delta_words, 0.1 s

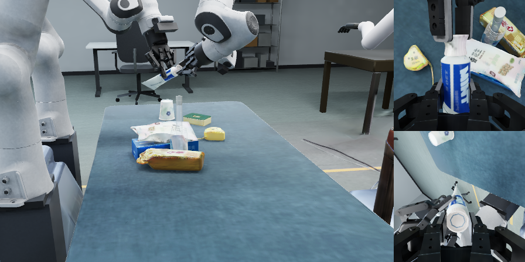R -50 189 1307, -63 47 61, -16 70 -70, 28. L -106 214 1357, 31 90 -29, -69 0 -72, 27. Camera 477, 0 30 95, 100 0 0

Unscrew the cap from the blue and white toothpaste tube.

R right 1 down 1 near 2 tipaway 14 ccw 10 tipright 13 close 16 L right 0 tipaway 0 close 15
